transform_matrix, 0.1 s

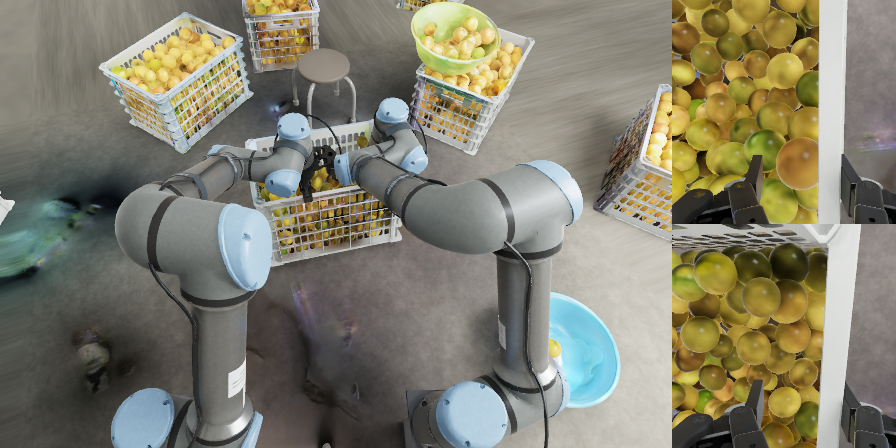R 689 -171 347, 6 10 -99, -97 -21 -8, 50. L 646 25 349, 11 -6 -99, -97 -20 -9, 51. Camera -92 -36 1331, 54 -2 -84, -2 -100 1
right matrix: 0.219 -0.974 0.062 0.689 -0.972 -0.212 0.098 -0.171 -0.082 -0.082 -0.993 0.347; gripper: 0.050
left matrix: 0.198 -0.974 0.109 0.646 -0.977 -0.205 -0.058 0.025 0.079 -0.095 -0.992 0.349; gripper: 0.051

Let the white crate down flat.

right matrix: 0.221 -0.969 0.113 0.681 -0.972 -0.208 0.112 -0.172 -0.085 -0.134 -0.987 0.345
left matrix: 0.196 -0.969 0.151 0.638 -0.977 -0.206 -0.055 0.023 0.084 -0.137 -0.987 0.346; gripper: 0.050
